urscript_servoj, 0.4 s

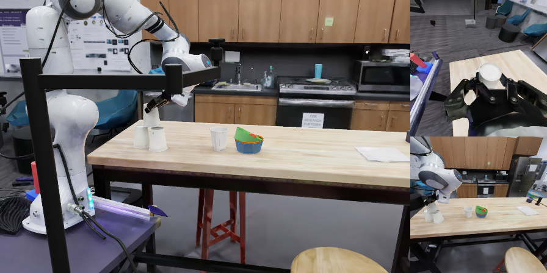R joints -5 -6 -26 -135 47 100 41, 433 -49 170, 11 79 -60, 99 -10 5, 60. Camera -766 -809 481, 88 38 -29, 40 -92 0
servoj([-0.0891, -0.1017, -0.4542, -2.3497, 0.8118, 1.7464, 0.7227])
rq_move(80)

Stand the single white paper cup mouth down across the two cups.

servoj([-0.0907, -0.1213, -0.4503, -2.3617, 0.8112, 1.7344, 0.7213])
rq_move(78)
